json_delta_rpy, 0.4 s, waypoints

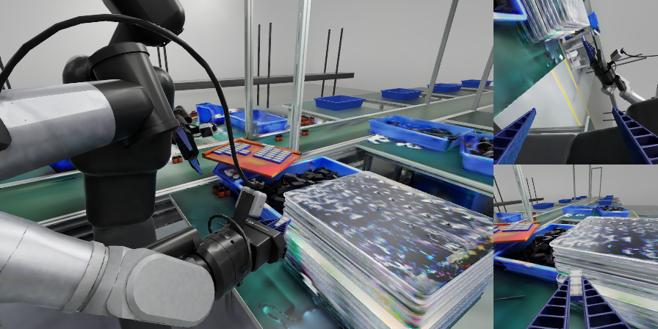R 221 -350 225, 94 33 -10, 33 -94 0, 17. L 173 -1 256, 1 -96 -27, -35 -25 90, 103. Camera -85 -690 556, 50 77 -40, 84 -54 0

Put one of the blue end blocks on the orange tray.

{"right": {"position": {"x": 12.8, "y": 153.9, "z": -3.9}, "rotation": {"roll": 0.1, "pitch": -0.6, "yaw": 27.5}, "grip": 0.02}, "left": {"position": {"x": 0.0, "y": 0.0, "z": 0.1}, "rotation": {"roll": 0.0, "pitch": 0.1, "yaw": 0.0}}}
